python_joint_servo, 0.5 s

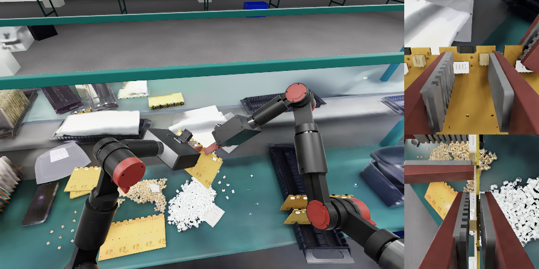R joints 151 -104 -82 -58 34 110 -13, 504 -17 221, -3 72 -69, 57 -55 -60, 6. L joints -102 -114 135 -117 9 89 3, 521 26 221, 57 -56 -60, -70 -72 0, 22. Torso joints 540. Base. Head 0 45. Camera 108 2 685, 71 0 -70, 0 -100 0
right.servo_j([2.639, -1.820, -1.430, -1.018, 0.600, 1.927, -0.222])
right.gripper.move(0.006)
left.servo_j([-1.789, -1.992, 2.355, -2.037, 0.150, 1.559, 0.049])
left.gripper.move(0.022)
torso.move(0.540)
base.move(0.000, 0.000, 0.000)
head.move(0.000, 0.786)

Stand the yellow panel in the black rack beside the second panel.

right.gripper.move(0.000)
left.gripper.move(0.037)
head.move(0.000, 0.784)
